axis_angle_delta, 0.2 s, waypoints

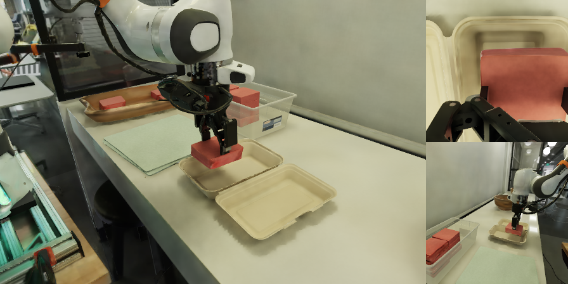R 418 -232 82, 0 0 -100, 17 99 0, 78. Camera 25 -689 409, 58 68 -45, 75 -66 -5

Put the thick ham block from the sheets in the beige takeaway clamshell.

position: -0.2 -0.7 -2.3; rotation: -0.70 0.44 -0.56 0.5; gripper: 3.8
